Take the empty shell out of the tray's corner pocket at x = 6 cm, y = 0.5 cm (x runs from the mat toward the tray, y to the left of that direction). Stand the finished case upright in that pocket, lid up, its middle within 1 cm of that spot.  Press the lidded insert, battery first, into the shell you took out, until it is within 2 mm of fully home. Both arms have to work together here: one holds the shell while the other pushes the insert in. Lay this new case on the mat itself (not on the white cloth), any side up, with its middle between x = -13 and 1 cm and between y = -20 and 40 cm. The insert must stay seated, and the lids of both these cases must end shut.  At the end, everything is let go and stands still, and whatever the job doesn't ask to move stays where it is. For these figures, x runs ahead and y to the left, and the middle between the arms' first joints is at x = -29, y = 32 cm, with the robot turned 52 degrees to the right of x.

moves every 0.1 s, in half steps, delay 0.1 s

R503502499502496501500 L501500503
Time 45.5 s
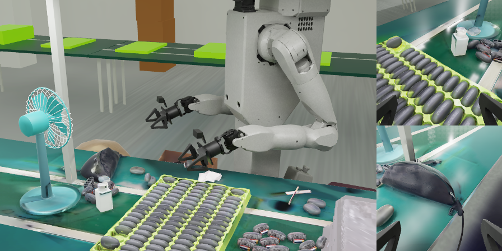C520 R453681748412534468466500594089e605675798 L496680632412534466465502594089e644674692

R506504494504492499500 L506500500500502500500
R512506491508482501500 L511502506499504497500
R515508488512476502500 L513504511499506496500
R521514488516470502500 L517504517499508496500
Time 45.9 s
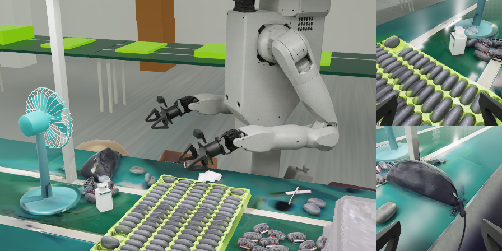C520 R454681747415535461457496590089e602674804 L496680633411534468467502594089e645673691

R524516485518464502500 L518504521498510495500
R525516484518462502500 L519506524498512493500
R524516487520464503500 L520506522498512493500
R524516485520464503500 L520504520498510495500
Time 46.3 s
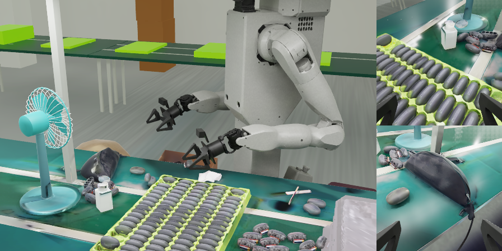C520 R458683743425538446437485576089e596671820 L499682638410537476475504597089e650671688

R527518484520462503500 L520506520498510495500
R524516487520462503500 L520506522500510494500
R523516489518464502500 L520506522498512493500
R522514487518464502500 L520504522498512495500
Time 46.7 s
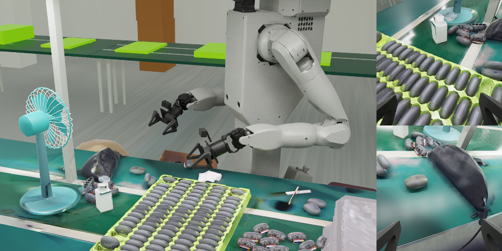C520 R464687740440545434421476556089e587666835 L502683643410540483483505598089e655669685

R523514485519464505500 L520506522498512495500
R520514486519462505500 L520506520498510495500
R519514488518464502500 L519504524498510495500
R519512490518464502500 L519504524498510495500
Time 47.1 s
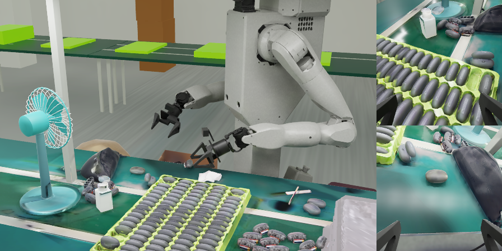C520 R468690737457553427410469531089e576661846 L506684648410543489491506599089e660666681

R519512488519464505500 L518504521500512494500
R521512488519462505500 L519504519500512494500
R519512490518464504500 L519504519498510495500
R514510490518464504500 L520504522498510495500
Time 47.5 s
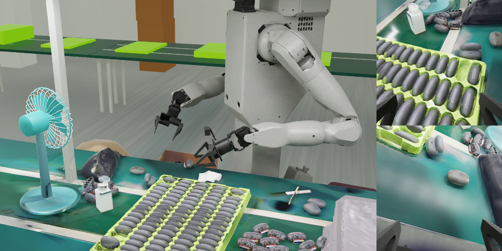C520 R473692734474561425407465503089e563656853 L509685652411546496499507600089e663663678

R517512489519464505500 L518506526498512495500
R517510489519464505500 L518504521498512495500
R514508490518464504500 L519504519498510495500
R512510490518464504500 L520504522498510493500
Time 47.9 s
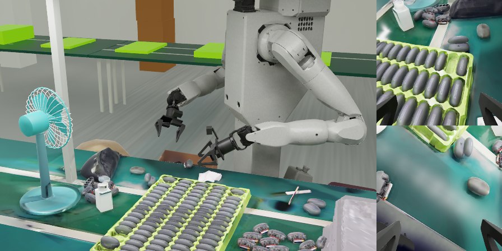C520 R478695731492570429410464475089e550653855 L512686657413549503508507599089e667661674

R513512488518466504500 L519506524498510493500
R514510486518466504500 L518506521498512495500
R516510486518466504500 L519504519498512495500
R516512486517464506500 L518504521498512495500
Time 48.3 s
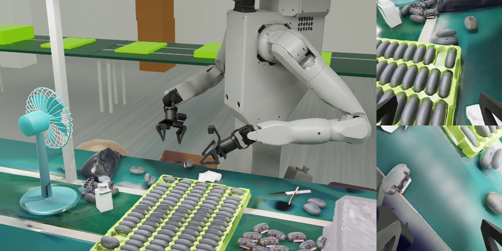C520 R483698728508578438420468449089e539652853 L515688663416553510516507598089e669658670

R514514486515464505500 L517504523499510496500
R514514484516466504500 L518504521499510496500
R514514484516466504500 L518504521498510495500e512484468
R518512479516466504500 L518504521498512495500e511484464
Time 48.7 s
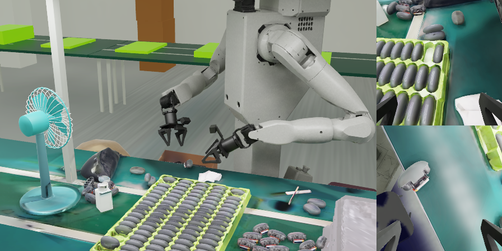C520 R487702726520585452437473427089e530653847 L518689668418555517524507597089e671656666

R518512481516466504500 L518504521498512493500
R518514481516464504500 L519506519498512493500
R518514481516464504500 L517504523498512495500
R518514481516466504500 L518504521498510495500
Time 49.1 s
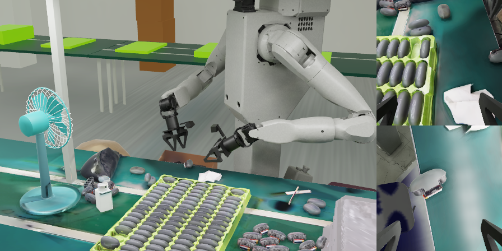C520 R492705723528591469458483411089e523656839 L521690673422558523533506594089e673653660

R518514481516466504500 L518504521498510495500
R517516483514468503500 L515502518499508496500
R514516486512472502500e454492469 L510502512499508497500
R512512490510478502500e452484479 L508500507e501492475
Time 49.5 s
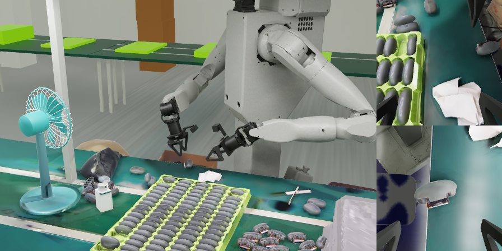C520 R497709720532593484479491403089e517658831 L524691677426561528539505592089e674652656

R499504497508488503500 L503500503e500492477
R491502501505492504500 L503498499498502499500
R502508501506488502500 L500496500
R513514500508484501500e464482487 L501498503
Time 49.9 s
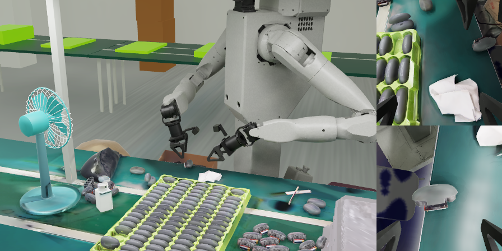C520 R496710719531595492487495401089e511656828 L525692678427562529541506591089e674650653

R514510497506488500500e458476491
R501504496504490501500
R486498497503492503500 L499496497
R496502501504494501500 L499496497e498498489
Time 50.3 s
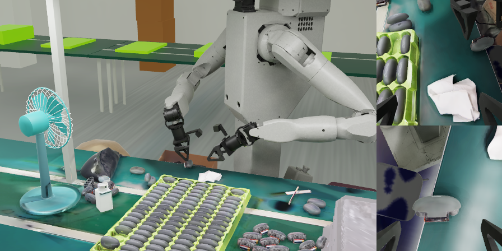C520 R498711718531595497495498400089e506654826 L525692678427562529541506591089e674650653

R503504503e485488499 L499496497e496498488
R509504503e489488502
hold
R492498504
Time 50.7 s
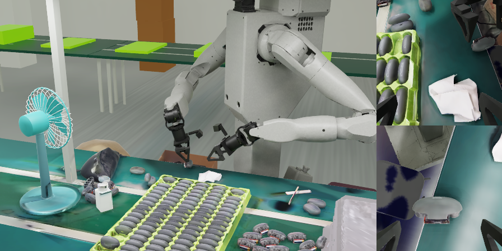C520 R500713718531595499498500400089e504653825 L525692678427562529541506591089e674650652

hold
R503502503
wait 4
R504506499
R506512500
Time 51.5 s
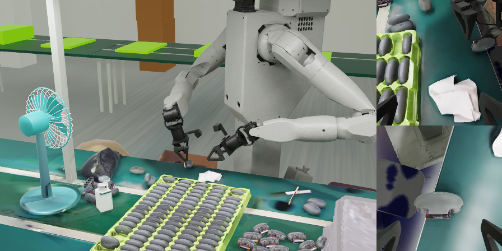C520 R499712719531595499497500400089e504653826 L525692678427562529541506591089e674650652

R511522504
R513528505500498500500e488488504
R512524507e482484504 Le495498483
R504516508 Le496496482
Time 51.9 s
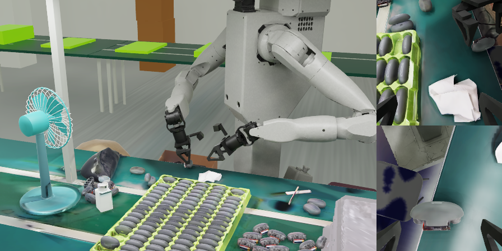C520 R505718720533594500499500400089e504652826 L525692678426562528540506591089e674650651

R487506500
R496512499
R503516499
R504518499e491494497
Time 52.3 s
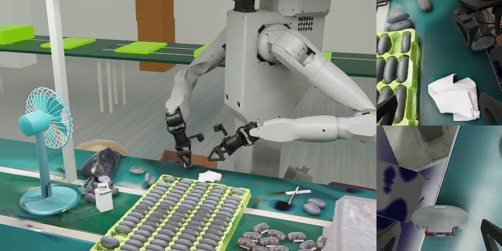C520 R502718719531595499498499400089e503651826 L526692678427562529541506591089e674649649

R506518502e488492498
R501512503 Le495498483
R491502497 Le494496481
R492502497499500502494
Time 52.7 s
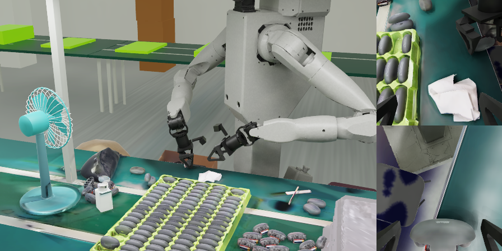C520 R504722720532595499499500400089e502651826 L526692678427562529541506591089e674649648

R496502499500500500494
R498500499500500500488
R498500499500500500488
R498500499500500500488
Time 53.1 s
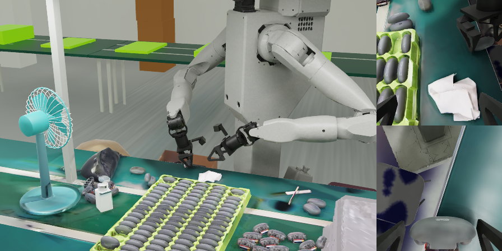C520 R504722720532595499498500400073e502651826 L526692678427562528541506591089e673648647

R498500499500500500488
R498500499500500500488
R500500500500500500488
R498500499500500500494
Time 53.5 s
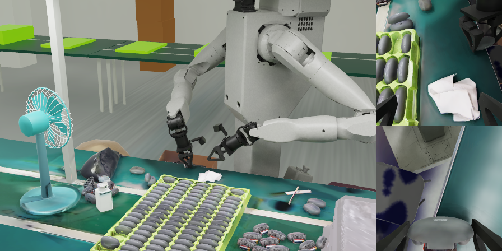C520 R504722720532595499498500400068e502651826 L526692678427562529541506591089e673648647

R500500500500500500494
R500500500500500500494
R500500500500500500504
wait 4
R500496500
R498490499
R498486495500506500500
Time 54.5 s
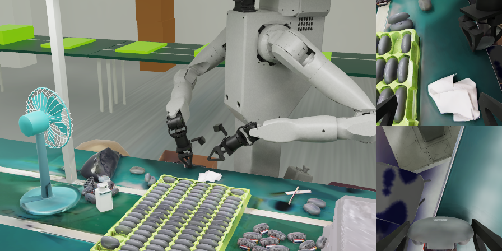C520 R504722720532595499498500400068e502651826 L526692678427562529541506591089e673648647

R497482490500510500500 Le495498485
R495486485500522500500 Le495496483
R493494485500532500500e499498502
R492498482500538500500e503500503
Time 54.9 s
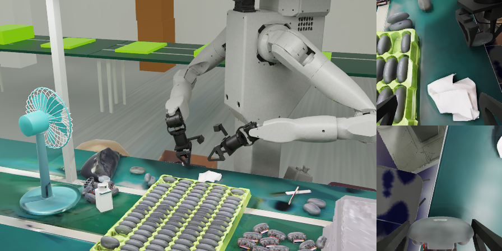C520 R501718716530595494483499401068e502651826 L526692678427562529541506591089e673648645

R495500483501538498500
R495502483501538498500
R495502483501538498500
R497504484501536498500 Le494496481
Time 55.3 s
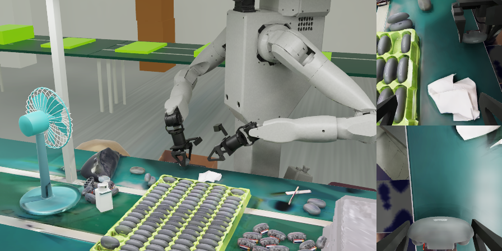C520 R499718714528595487457500410068e504652826 L526692678427562529541506591089e673648644

R498502482499536497500 Le494496481
R503502486498522499500
R503504491500518500500
R500506489500522500500
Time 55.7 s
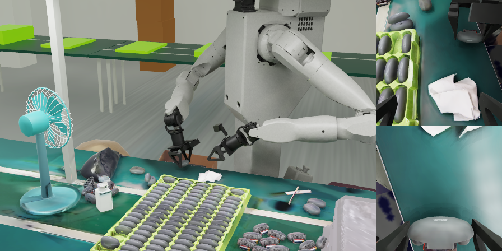C520 R497719711525595482441500419068e506654827 L526692678427562528541506591089e672647642

R502504490501516498500
R506508496501506498500 Le493496483
R506512496 Le494496481
R503512499500502500500
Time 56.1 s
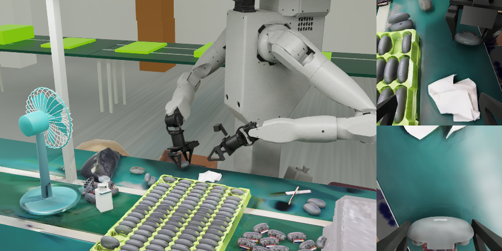C520 R497720710523595480435500424068e508655826 L526692678427562529541506591089e672647642

R503512499
R504510499
R504506499
R504504499 Le496498488
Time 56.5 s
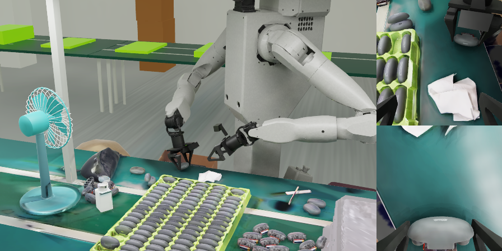C520 R497721710523595479435500424068e508656826 L526692678427562528541506591089e672646640

R504502499 Le495498490
R504502499
R504502499
hold
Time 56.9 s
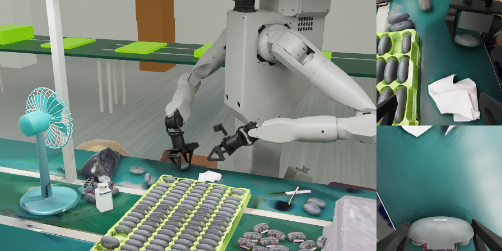C520 R497721710523595479435500424068e508656826 L526692678427562529541506591089e672646639

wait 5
R500500500500500500514
R500500500500500500509
R500500500500500500506
hold
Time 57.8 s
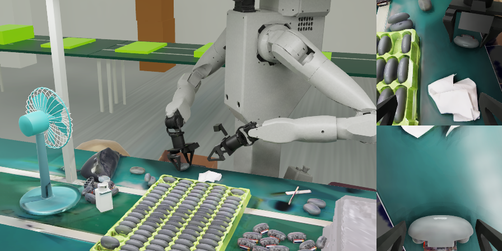C520 R497721710523595479435500424077e508656826 L526692678427562529541506591089e672646639

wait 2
R498492499500500500508
R498486499500500500508
R494462498500500500505
R492444497 Le495496485
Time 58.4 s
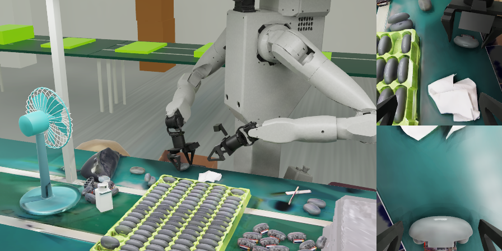C520 R498720709524595480435500424084e507655825 L526692678427562529541506591089e671646639

R475438476498492499494 L494504506501504498500e485504482
R458444457498486499494 L489506513499506497500
R462464459497488501493 L487506508
R468470446497488501488 L481512517499506497500
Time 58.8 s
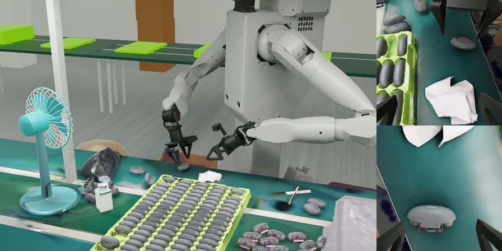C520 R493710704525595481440499420077e502654821 L524692680428562531543506590089e668648636

R472478443499484497488 L473518527499508496500e457532491
R470486447501486498491 L469514527499508496500
R468484435498486499488 L458512527497508497500
R467486431498484499488 L456520539498512495500
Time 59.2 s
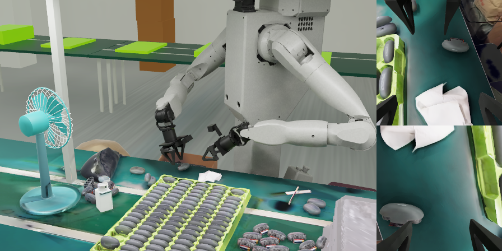C520 R488707694528594483448500414058e496654809 L520696686432565535549504587089e660654635

R470492436498486499491 L457520542499512496500
R475488434498486499488e464484430 L451516536499510497500
R473490433499484497488e461478426 L452520540498512495500
R467490439500488500491 L457520538498512495500
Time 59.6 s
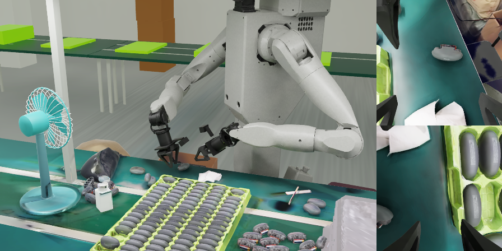C520 R483708681531594486458501409038e491652795 L512701697440568542558501581089e647662636

R468484448497492501490 L454514532499510497500
R484488462498492499491 L461518526499508497500
R489494473501494498500 L465522521497506497500
R491498484e480480480 L476514519
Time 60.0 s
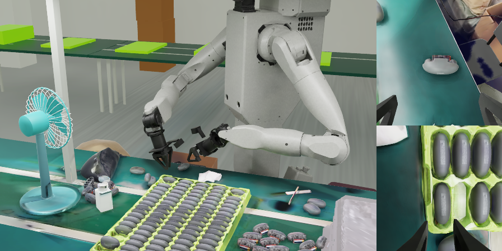C520 R479706674531594486462499407028e487650788 L506704702444570544562501578089e639667636

R496496492e479478493 L480512514499502497500
R491492497 L484512514501504498500
R486490497 L488514515
R492494499 L485510507
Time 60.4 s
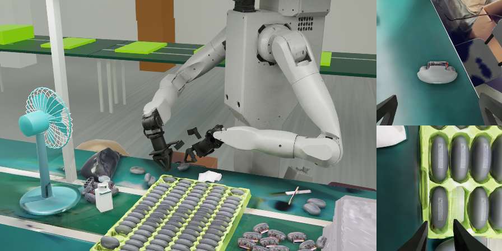C520 R480706673532594488464500407028e485648785 L503707705446570546564500577089e634669637

R496496501 L487510508498502499500
Re486484503 L493506508e484504496
Re484482503 L492506505
R493496502 L490508503
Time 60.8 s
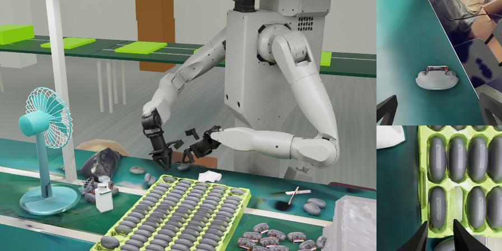C520 R479705673533594487463500407028e484647786 L501708706446571546565501576089e631670638

R496498499 L492510505501502498500
R504504499 L496506505
R504502501 L495500502
hold
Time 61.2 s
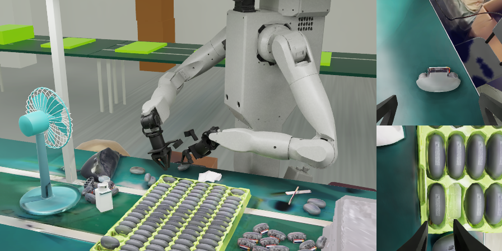C520 R479705673532594487463500407028e484646786 L500709706447571546566500575089e629671637

hold
hold
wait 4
R501504498503498503500 L500504500
R503508499507498505500 L499508502
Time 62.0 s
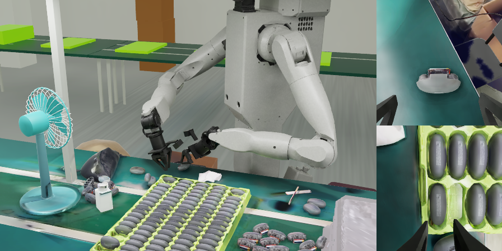C520 R479706673532594488463501407028e483646785 L500709706447571546566500575089e629671638

R505512498515498512500 L497516503
R506516496520496516500 L496522505
R509514493522496516500 L494522504
R506510489520496516500e478470456 L494520504500498500500
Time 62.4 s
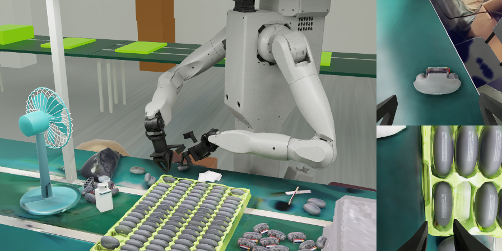C520 R480710674524597500464509407028e482644781 L500713707448571547566499575089e629672639

R503508492515498512500e475468463 L495514502
R495502492513498511500 L495510502
R493500489512498513500 L497508501
R498508495514498514500 L498508499
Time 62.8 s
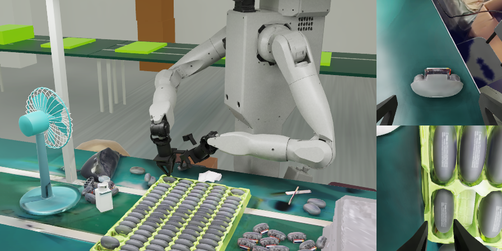C520 R480712673515598511464516408028e479640774 L499716708448571547565498576089e628672640

R506510494512498509500e491480467
R508508495511498506500e489480471
R499500496507498505500
R493490491
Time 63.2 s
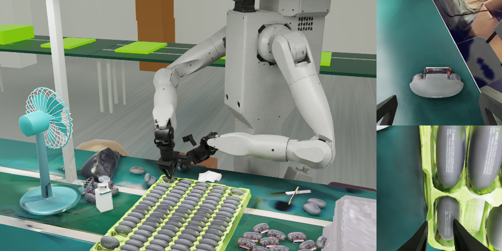C520 R482714673511598519464521409028e478637769 L499716708447571547565499576089e628672640

R497496497
hold
hold
hold
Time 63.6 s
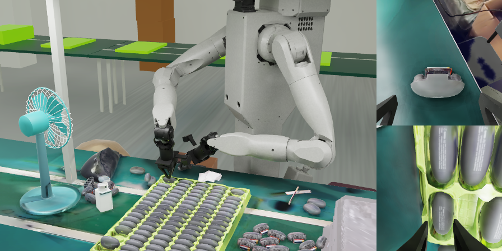C520 R481713673510598519464521409028e477637768 L499716708447571547565499576089e628672640

hold
R500502500 L497502503
R500506500 L494506504
R500512500 L489510507
R503518499 L489510507
R503514499 L492508505
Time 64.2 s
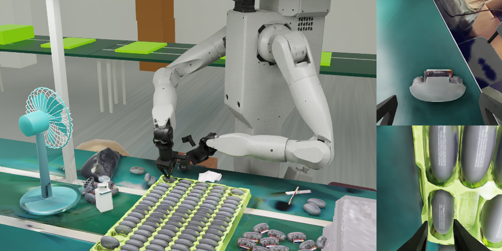C520 R480715673510598519463521410028e478637768 L497718709447571546565499576089e627673641

R505514498 L494506504
R503514499 L494510506
R502512501 L494508504
R504512501 L494504504
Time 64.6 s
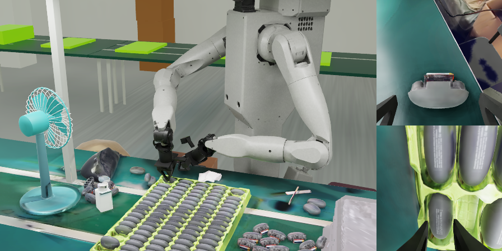C520 R480717673510598519463521410028e478638768 L496719710447571546565499576089e626674642

R504512499 L495502502
R504510499
R504506499
R504506501498498499494 L500500500500498500494
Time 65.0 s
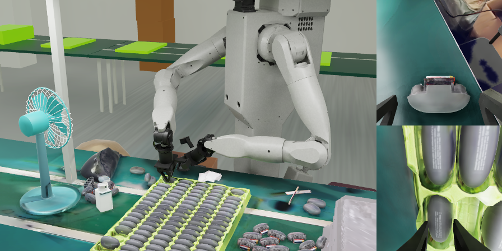C520 R480717673510598519463521410028e478638768 L496719710447571546565499576089e625674643

R504504501498498499494 L500500500500498500494
R504504501498500499488 L502500501500500500488
R504504499498500499488 L503500499500500500488
R504504501500500500494 L501502498498500499488
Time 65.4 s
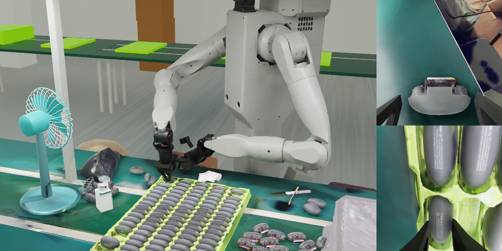C520 R481717673510598519464521409024e478638768 L495719710446571546565500576073e625674643

R504502501500500500494 L500502500500500500488
R503502503500500500494 L501500498500500500488
R501504503500500500504 L503500499500500500488
R502502501 L500500500500500500494
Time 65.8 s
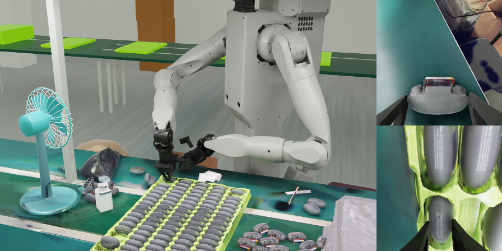C520 R481717673510598518464520409024e478638768 L495719710446571546565500576066e625674643

R504502501 L500500500500500500494
R503502503 L500500500500500500494
L500500500500500500504
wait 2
R500498500 L500496500
R500496500 L502494501
R500486500 L504486499
